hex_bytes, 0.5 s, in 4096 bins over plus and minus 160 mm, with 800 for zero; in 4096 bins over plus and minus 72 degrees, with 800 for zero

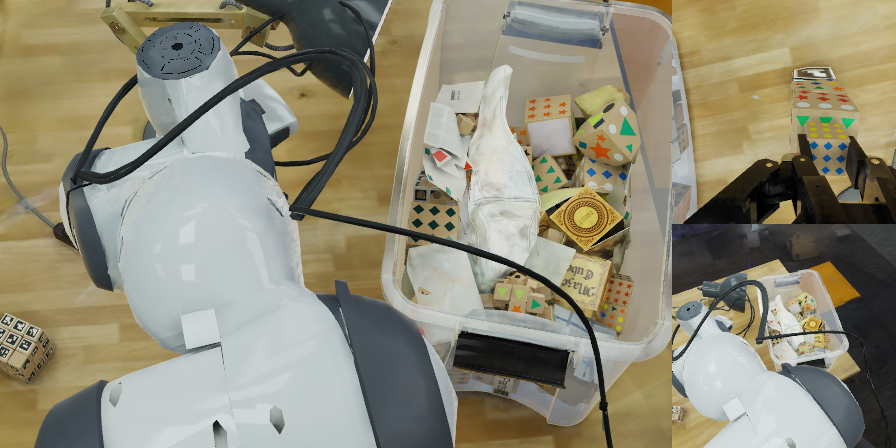R -113 1035 569, 5 100 4, -98 4 17, 30. Camera 1237, 0 87 49, 100 0 0

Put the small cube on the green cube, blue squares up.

8047FF802800800800FF1
